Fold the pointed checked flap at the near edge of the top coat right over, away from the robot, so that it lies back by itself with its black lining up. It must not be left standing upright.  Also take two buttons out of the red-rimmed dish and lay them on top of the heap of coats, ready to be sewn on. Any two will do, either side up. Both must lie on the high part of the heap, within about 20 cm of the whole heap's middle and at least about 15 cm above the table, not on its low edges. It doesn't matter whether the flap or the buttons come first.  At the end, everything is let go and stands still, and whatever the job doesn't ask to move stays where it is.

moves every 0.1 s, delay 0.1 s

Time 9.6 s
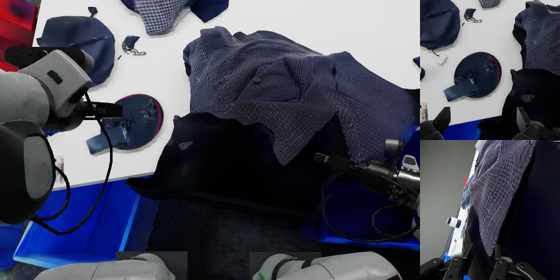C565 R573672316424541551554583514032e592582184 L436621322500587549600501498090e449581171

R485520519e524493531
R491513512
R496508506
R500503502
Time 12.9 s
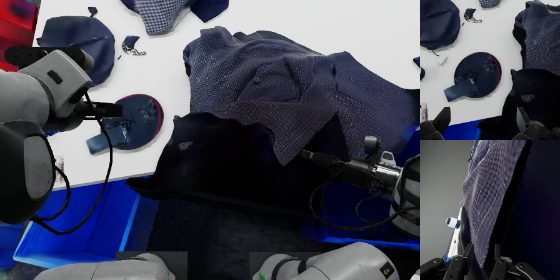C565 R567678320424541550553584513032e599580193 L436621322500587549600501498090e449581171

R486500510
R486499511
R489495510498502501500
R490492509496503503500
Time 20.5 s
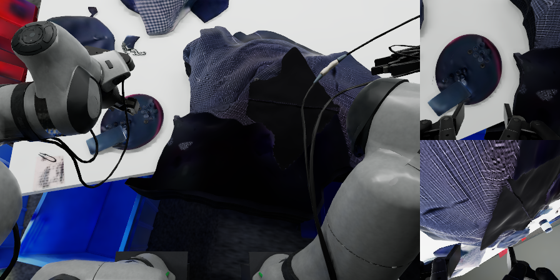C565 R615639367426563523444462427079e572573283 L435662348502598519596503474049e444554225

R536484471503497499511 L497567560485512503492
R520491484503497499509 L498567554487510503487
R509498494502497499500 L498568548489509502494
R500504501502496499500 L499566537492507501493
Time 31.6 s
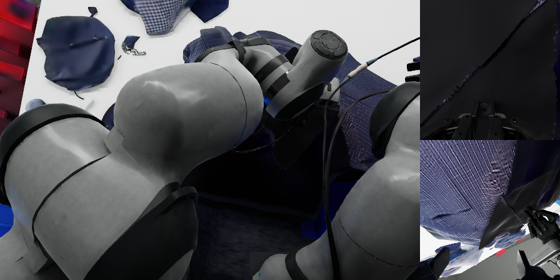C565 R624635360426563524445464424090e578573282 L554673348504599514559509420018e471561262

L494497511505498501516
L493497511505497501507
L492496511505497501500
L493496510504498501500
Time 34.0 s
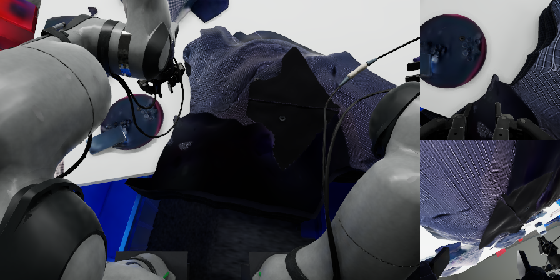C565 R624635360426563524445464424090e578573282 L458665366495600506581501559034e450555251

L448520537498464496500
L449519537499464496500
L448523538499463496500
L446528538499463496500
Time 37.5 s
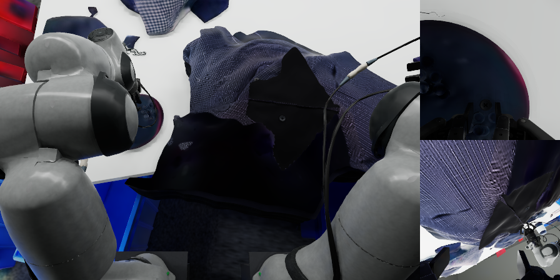C565 R624635360426563524445464424090e578573282 L425715384501600499521501598034e445577291

L499513504
L499513505
L498513506
L498513506
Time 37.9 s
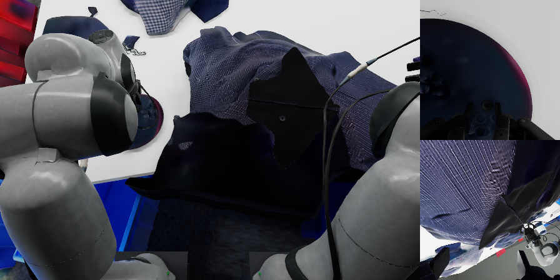C565 R624635360426563524445464424090e578573282 L425715383501600499521500598034e445577291

L498514507
L498514507
L498514507
L498513507
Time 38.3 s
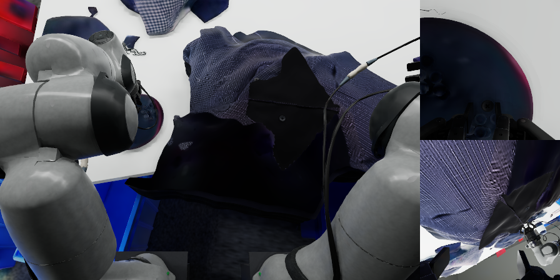C565 R624635360426563524445464424090e578573282 L425716383501600499521500598034e445577292

L498513507
L498513507
L497512507
L497512507
L497512507
L498511507
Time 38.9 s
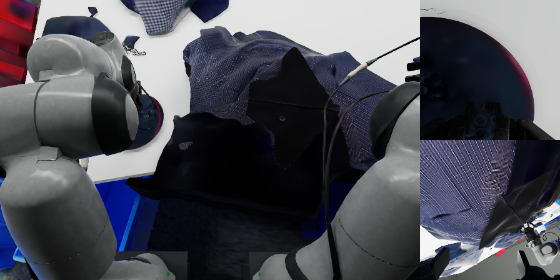C565 R624635360426563524445464424090e578573282 L425717383501600500521500598034e445578292

L498510507
L499507507
L499504507
L499503504
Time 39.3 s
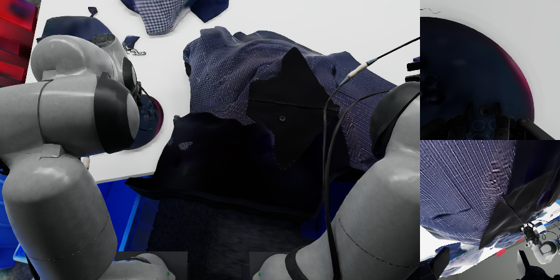C565 R624635360426563524445464424090e578573282 L425719385500600500521500598034e445579293

L500503501
L500503499
L500503498
L500503498
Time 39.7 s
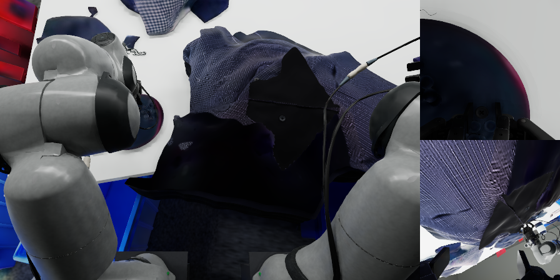C565 R624635360426563524445464424090e578573282 L424719385500600500521499598034e445580294

L500502499499499500494
L500501499499500500494
L500501499499500500488
L501501498499500500494
L501501498499500500489
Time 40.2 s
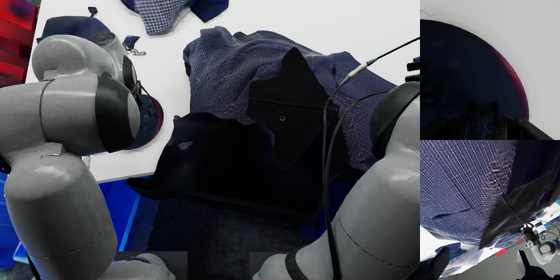C565 R624635360426563524445464424090e578573282 L424718386500600501521499598022e445580294

L501501498499500500495
L501501498499500500489
L501501498499500500493
L501501498499500500493
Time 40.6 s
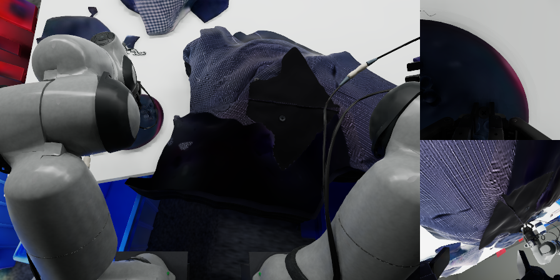C565 R624635360426563524445464424090e578573282 L424718386500600500521500598018e445580294

L501501498499500500493
L501501498
L501501498
L501501498
L501501498
L501501498
L501501498
L501492498
L501484498
L504466497499500500490
L507449497
L513424494
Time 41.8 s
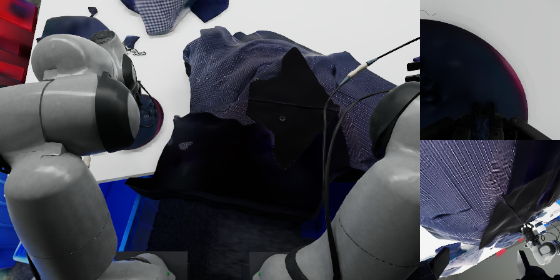C565 R624635360426563524445464424090e578573282 L425716386501600499521501598018e445578292

L517405489
L525394481501500502490
L530393474501501503490
L542405462502503503490
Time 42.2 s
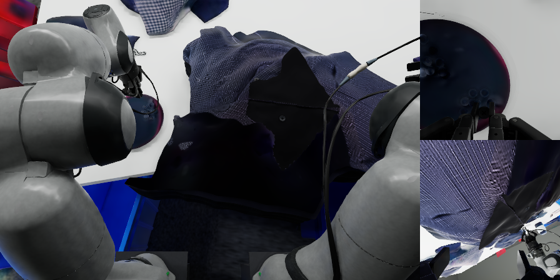C565 R624635360426563524445464424090e578573282 L433691388503600500523499597018e447570282

L551418453503505503490
L561436444504506503490
L567448439504508503490
L570456437504509503490
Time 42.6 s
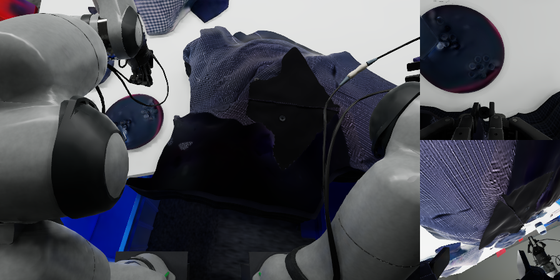C565 R624635360426563524445464424090e578573282 L452671379503600503530496595018e450560266

L570459437505510503490
L569461440506510504490
L569463443506510504490
L571467448506509504490
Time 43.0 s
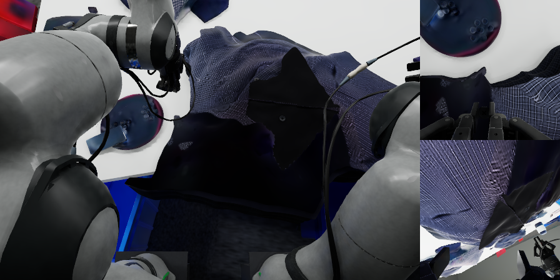C565 R624635360426563524445464424090e578573282 L477661366503600506542493591018e452555252

L572471452507509503490
L573479459507509503490
L574485466507510504490
L575493476507509504490
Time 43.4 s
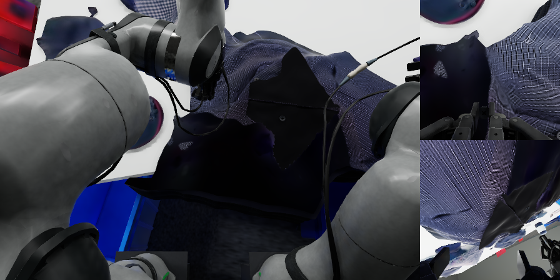C565 R624635360426563524445464424090e578573282 L504656355504599510552490585018e454553244

L577498484508509503490
L578504493507508503490
L579509500507508502490
L563522505506506502490
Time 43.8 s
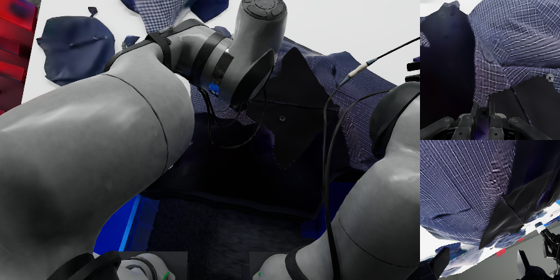C565 R624635360426563524445464424090e578573282 L529657348504599515561486578018e459554247

L548532508505504502490
L525535509504501502490
L510533509503500502490
L501521507503499502490
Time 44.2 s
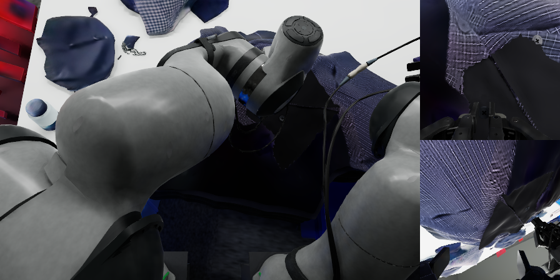C565 R624635360426563524445464424090e578573282 L542669349505599516565485575018e465557255

L497510506503499502490
L496502505504499501490
L496498505505498501490
L495499504504498501490
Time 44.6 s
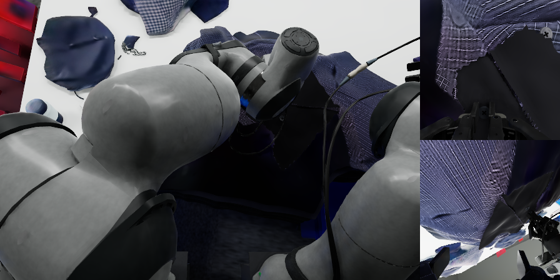C565 R624635360426563524445464424090e578573282 L543673350505599515565485574018e466559259

L494499503504498502490
L494499503504499502490
L494499503504499502490
L494499503504499502490
L494499503504499502490
